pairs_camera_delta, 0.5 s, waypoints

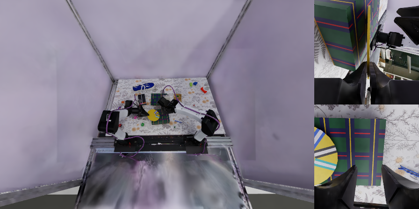R 81 64 930, -5 1 100, 99 -14 5, 38. L -86 92 950, 95 4 31, 29 -51 -81, 3. Camera 958, -2 -50 -86

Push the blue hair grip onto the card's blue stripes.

R: position x=+87 y=+39 z=-7 rotation rx=+6.3 ry=-24.3 rz=-29.5 grip=+46 | L: rotation rx=-0.1 ry=+0.0 rz=+0.0 grip=-3
